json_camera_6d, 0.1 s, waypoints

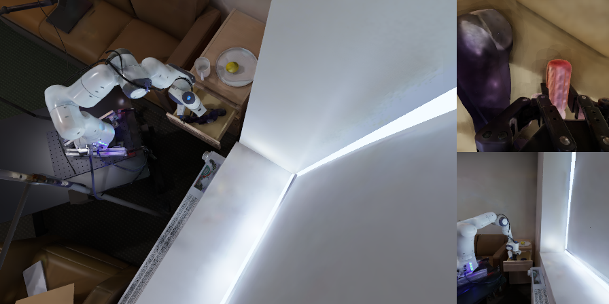R -207 -294 1730, 2 -3 100, 8 -100 -3, 29. Camera 1452, 0 -22 -98
{"arm": {"position": [-0.207, -0.294, 1.730], "rotation": [-0.997, -0.077, 0.016, 0.077, -0.997, -0.027], "gripper": 0.029}}

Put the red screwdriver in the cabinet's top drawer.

{"arm": {"position": [-0.209, -0.295, 1.728], "rotation": [-0.998, -0.066, 0.014, 0.065, -0.998, -0.023], "gripper": 0.000}}
